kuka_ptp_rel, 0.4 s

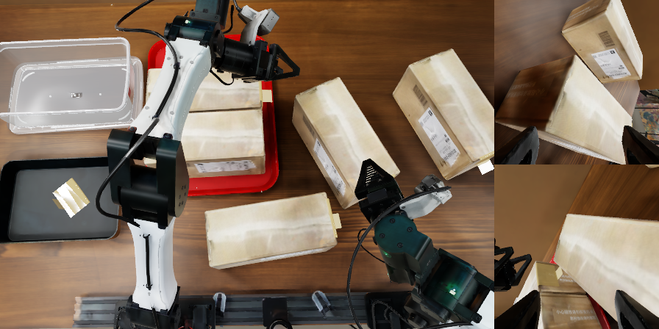R joints 48 34 22 -15 42 83, 236 -149 205, 93 6 -36, -29 -47 -83, 51. L joints -12 129 116 -56 57 1, 451 -7 201, -1 -86 -51, -41 -46 79, 56. Camera 34 67 920, 30 1 -95, -4 -100 -2

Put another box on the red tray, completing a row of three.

R: PTP_REL {A1 4.58, A2 -7.54, A3 -2.40, A4 -6.24, A5 5.88, A6 3.55}
R: GRIP(50.8)
L: PTP_REL {A1 -2.18, A2 4.90, A3 7.52, A4 -3.99, A5 0.46, A6 1.44}
L: GRIP(56.1)
